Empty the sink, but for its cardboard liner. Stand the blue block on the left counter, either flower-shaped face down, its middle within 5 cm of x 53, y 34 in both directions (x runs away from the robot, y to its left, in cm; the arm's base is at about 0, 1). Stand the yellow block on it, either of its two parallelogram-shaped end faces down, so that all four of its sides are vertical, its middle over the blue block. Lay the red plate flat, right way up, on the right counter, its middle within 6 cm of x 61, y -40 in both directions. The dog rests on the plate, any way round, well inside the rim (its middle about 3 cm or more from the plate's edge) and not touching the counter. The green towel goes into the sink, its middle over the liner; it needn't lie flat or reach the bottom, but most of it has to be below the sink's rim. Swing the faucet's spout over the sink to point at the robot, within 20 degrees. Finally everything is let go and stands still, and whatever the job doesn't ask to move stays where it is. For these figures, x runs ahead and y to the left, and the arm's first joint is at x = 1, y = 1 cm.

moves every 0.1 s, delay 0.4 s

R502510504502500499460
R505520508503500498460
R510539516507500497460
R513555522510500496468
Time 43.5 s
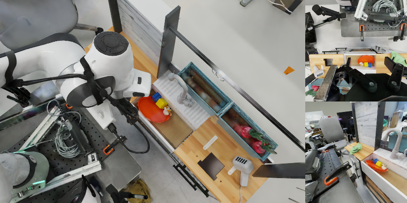C576 R475704290495598479433513574087e381602244

R515568527512501496477
R517575529513501495486
R518578530513501495500
R518578531514501495500
R519578532514500495500
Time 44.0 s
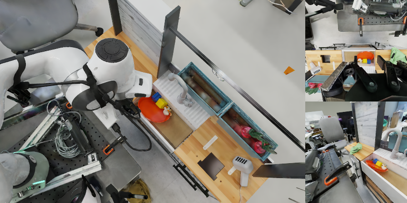C576 R478712293499599484433511573056e383602245

R521577531514500495500
R522577531513500494500
R523578531513499494500
R523579532513499494500
R525580533513499494500
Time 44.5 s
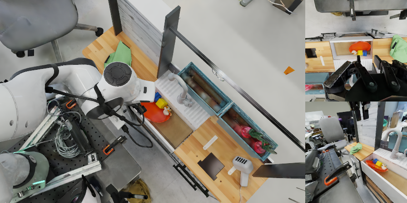C576 R484742306507600503435502576042e400606256

R529580533513500494500
R531581534514500494500
R531580533514501495500
R530580532513501495500
R527578529511501496500
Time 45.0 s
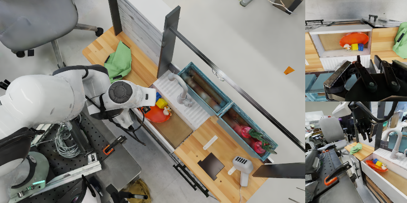C576 R489770317514597519434495575042e422620267

R525575527510500496500
R521568522507500496500
R519561518505500497500
R516547513503500497500
R515535511503500498500
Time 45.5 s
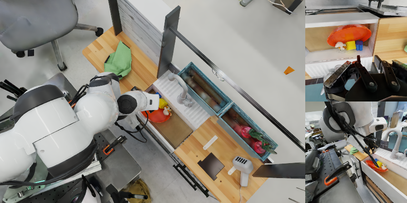C576 R495794325519593530434490574042e446643266

R513521508502499498500
R511511506
R509504504
R507501503
R506500503
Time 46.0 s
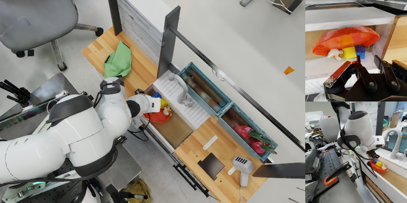C576 R498816330521591535434486574042e455666266

R504501502
R502502501
hold
hold
hold
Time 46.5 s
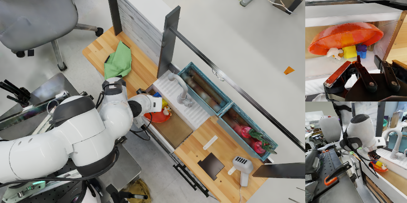C576 R500818331522591536434487574042e456669267

hold
hold
hold
hold
hold
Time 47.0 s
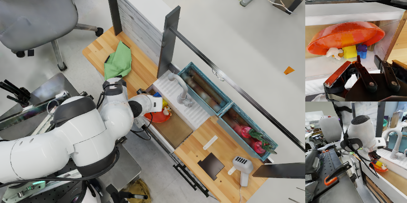C576 R500819331522591536433487573042e456670266

R500509500
R500520499
R501531499
R503539499
R505536501
R507530502
R508522503
R509516504
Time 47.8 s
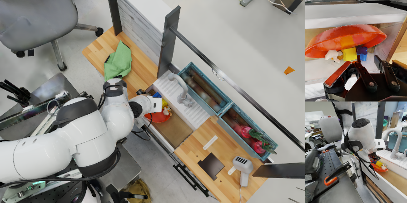C576 R500822331521591537433486573042e456673266

R507511504
R505507503
R502505503
R501504502
R500503502
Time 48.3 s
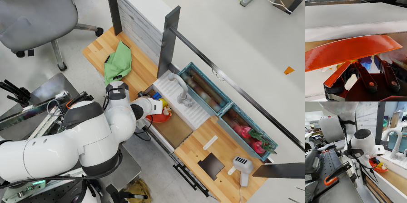C576 R501831332521590537434485573042e457683266

R500503501
R500503500
R500503500
hold
hold
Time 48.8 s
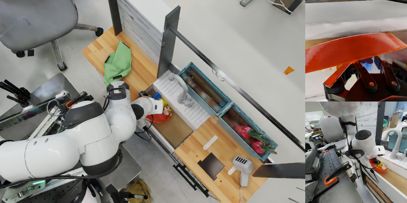C576 R502832333522590537434486573042e457684267

hold
hold
hold
R499499499500501500460
R499499499500501500460
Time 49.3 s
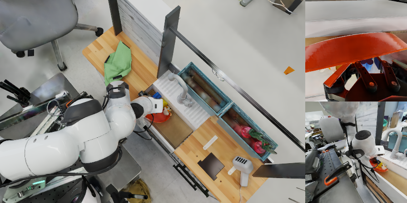C576 R502833333522590536432487573042e456684268

R499499499500500500461
R499499500500500500463
R499499500500500500463
R499499500500500500463
hold
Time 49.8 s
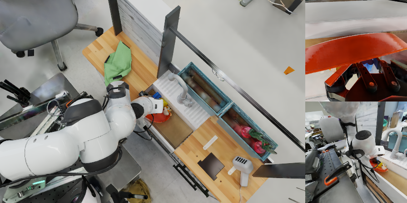C576 R502833333522591536433487573036e456684268

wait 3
R497491496
R494484493
R490469491
R488455489
R485440490
R482430492
R481431493
R480435493
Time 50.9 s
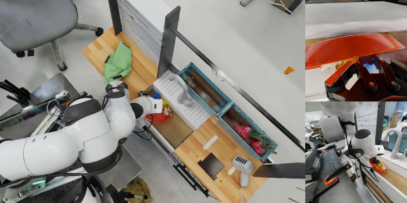C576 R501831332522591536433487573036e456681268

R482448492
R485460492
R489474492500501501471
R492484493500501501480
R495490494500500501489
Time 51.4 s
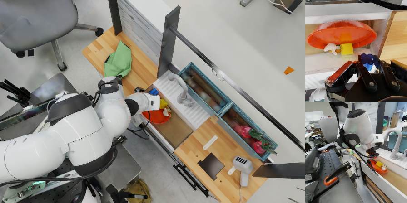C576 R497811332522590536433487573033e454664267

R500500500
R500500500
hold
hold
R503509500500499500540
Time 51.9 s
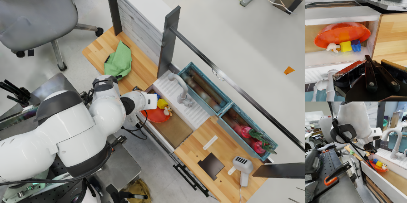C576 R495805331522591536433488573000e452656267

R506519499499499501540
R510534498498498502540
R516546499498497502532
R519553500498495502523
R521557502498494501515
R520554504499494500506
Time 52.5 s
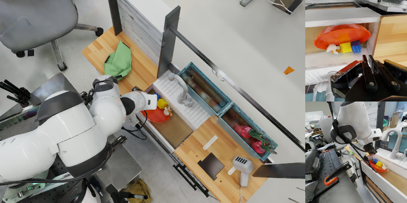C576 R494807330521591535434487574016e453658267

R519549505499495500500
R516538508500496499500
R514529509500496498500
R511521509500496498500
R509517508500496498500
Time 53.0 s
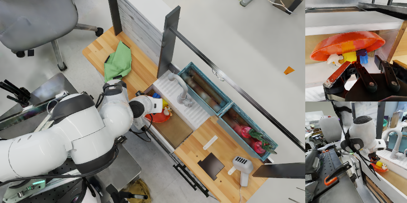C576 R498821328516593533433486573044e455669268

R508512506500497498500
R507509504500497498500
R506507503499497498500
R505505502499497499500
R504505502499497499500
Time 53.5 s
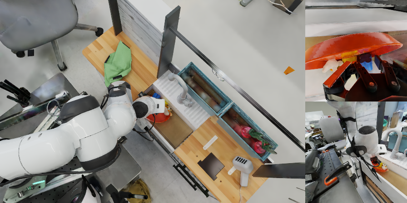C576 R500831330515593533432486572044e456679269

R504504501500497499500
R503504501
R502504500
R501503500
hold
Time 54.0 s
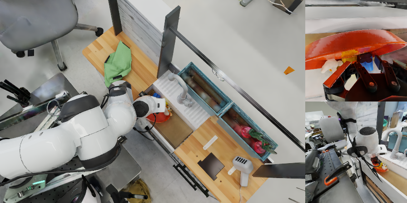C576 R501832331515593533431486571044e456680270

hold
hold
hold
R499498501501499502500
R498498502503497503500
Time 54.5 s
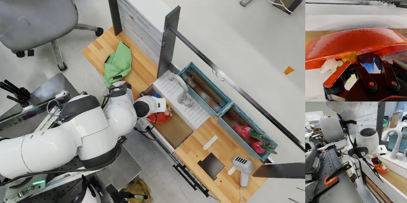C576 R502833331516593533430487570044e456682270

R497498503504495504500
R496497504505495505500
R496497505505495506500
R495497506505495506500
R495497507505495506500
R495497508506495505500
R495498507505497504500
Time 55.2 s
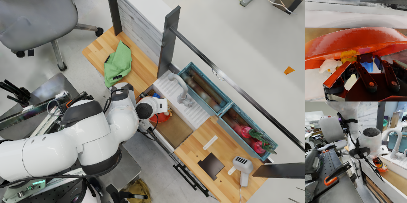C576 R501833331510593536427483566044e457682266

R496499506503499502500
R496499506
R496499506
R496499506
R497499505
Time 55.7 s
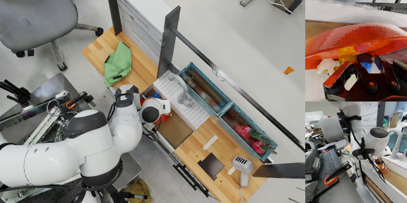C576 R501833332503592540424476560044e459683259

R498499503
hold
hold
hold
hold
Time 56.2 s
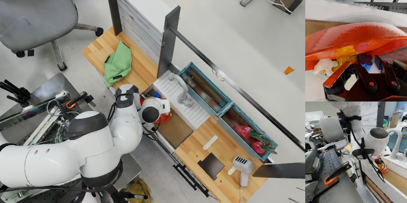C576 R500832333502591541424474560044e459683259

R502501502
R503503504
R503503504
R503504505500502501500
R503504506500503503500
R504505506500504503500
R505505507499505504500
R505506507499505504500
R506506507499506504500
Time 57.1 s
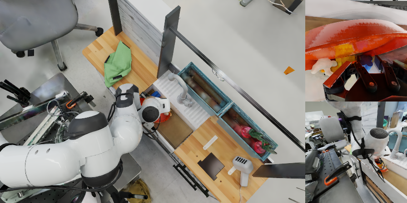C576 R500833334502591542424474560044e459684259

R506506506499506504500
R506506505499506504500
R505506505498506504500
R505506504498506504500
R503505503498505504500
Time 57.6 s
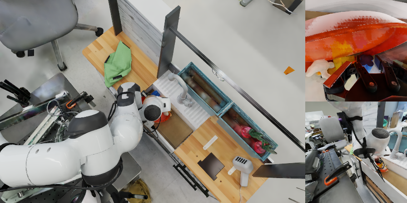C576 R500833336500591542427471562044e459685260

R502504501498503503500
R502504499498502502500
R502504498498502502500
R501503498498502501500
R501503499
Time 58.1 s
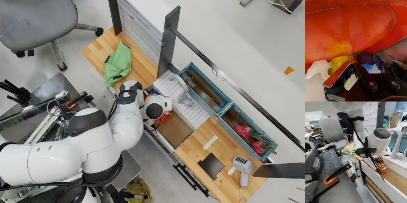C576 R501834338499591542431469565044e458686262

R501502499
hold
hold
hold
hold
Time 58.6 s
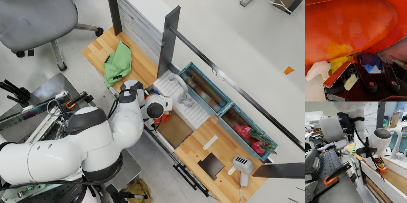C576 R501835338498591541433468567044e458687263

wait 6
R500499499500500500460
R500499499500500500460
R499499500500500501460
R498498501501500501462
R498498501501500501462
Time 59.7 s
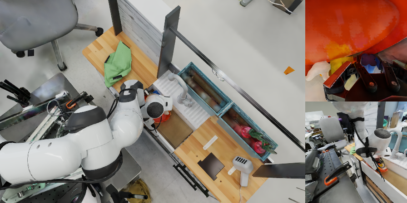C576 R502836338498591540433469567042e458687264

R498498501501500501462
R498498501
R498498502
R498498502
R498499502
R498491497
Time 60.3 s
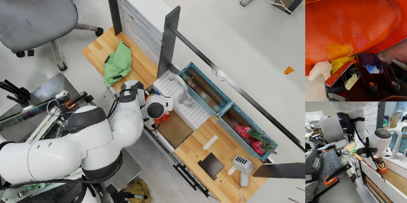C576 R502836337498592540433469568038e458687263

R498483492
R495467490
R491454488
R484439491
R479430493
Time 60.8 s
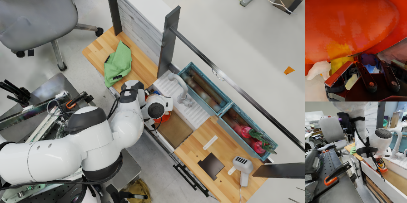C576 R502835337498591541434468568038e458685262

R477432494
R477438493
R480452492497501498490
R484464492498501498490
R490478492498502498490
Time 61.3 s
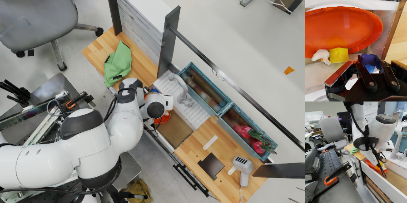C576 R500819337496590543433466566038e458673259

R495487494
R498493495
R501496496
R502497497
R503497498
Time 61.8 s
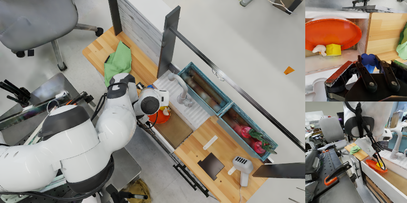C576 R494805336496591541432467566038e455657258

R502497499
R501497499
R501498499
hold
hold
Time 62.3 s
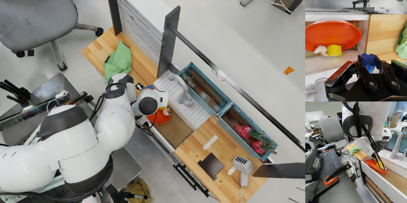C576 R494804335497591541433468567038e454656257

hold
hold
hold
R492498505499502504490
R485494509499505508490
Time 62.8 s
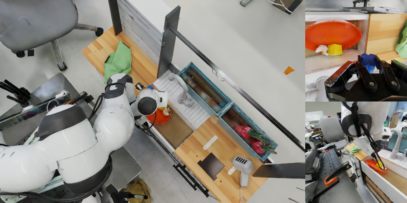C576 R494803335498591541433469568038e454655257

R469487519497510515490
R457480527496514521490
R447473533495518526490
R442469536494519529490
R441471536494520530490
R442474536493521531490
R444481536493521531490
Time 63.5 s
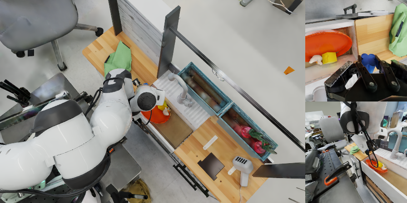C576 R486801340490591540447461575038e452652261

R446487538494522531490
R450492542494522531490
R453496546495522532490
R456502550496522532490
R458507554496523532490
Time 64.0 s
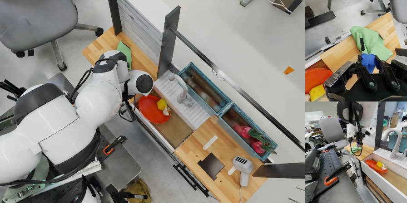C576 R464792353467586538486455588038e446645269

R459512556496523532490
R459515558497523533490
R460516559497523533490
R461516559497523533490
R466517555497522530490
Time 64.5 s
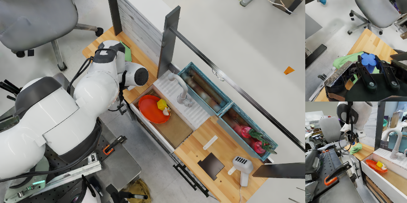C576 R445790367449574544527466590038e446649274

R470518552498520527490
R478526544499515521490
R485533537500512516490
R494538529501508510490
R498539524502505507490
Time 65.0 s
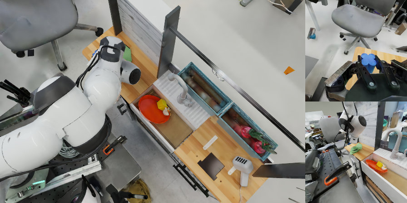C576 R428794383439557555560488579038e449663279

R503534519502504504490
R505528515502503503490
R506520511502502502490
R506513509
R505509508
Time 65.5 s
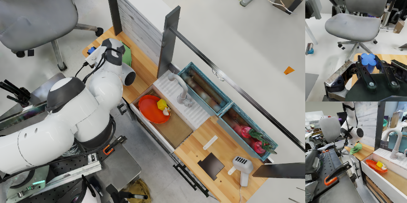C576 R421804391437549560569499573038e450677283

R504507507
R502506506
R501506505
R500506502
R500504501
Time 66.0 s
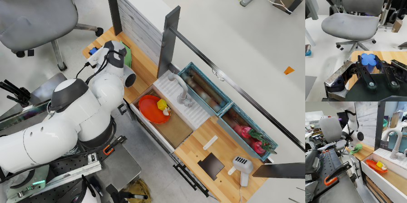C576 R421808393438548562571500571038e449683284

hold
R500502498
R500502498
R500502497
R500502497
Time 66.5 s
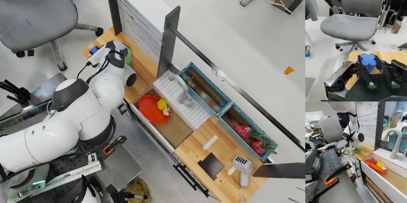C576 R422809395437546563571500571038e449686285

R500502497
R500502498
R500502498499499499528
R500502498499500499528
R500501498499500500528
R500499500499500500520
R500497502500500500512
R500496502
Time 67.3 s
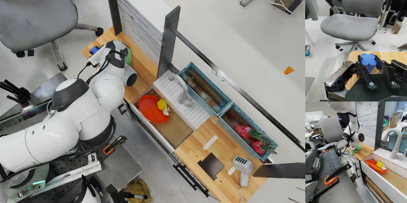C576 R422810395437546562570499571041e449686285

R500496502
R500496502
R501496502
R501497502
R501497501
